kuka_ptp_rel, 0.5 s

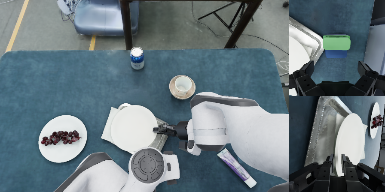R joints -18 25 21 -140 84 137 67, 440 -77 44, 11 79 -61, 9 60 79, 16. L joints -7 -9 -41 -157 -12 150 2, 273 -32 127, -1 0 -100, -99 -10 1, 85. Camera 250 -28 882, 38 2 -92, 2 -100 -1

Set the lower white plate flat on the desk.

R: PTP_REL {A1 -4.45, A2 1.14, A3 -0.14, A4 0.06, A5 0.11, A6 -9.48, A7 -3.32}
R: GRIP(0.0)
L: GRIP(85.0)
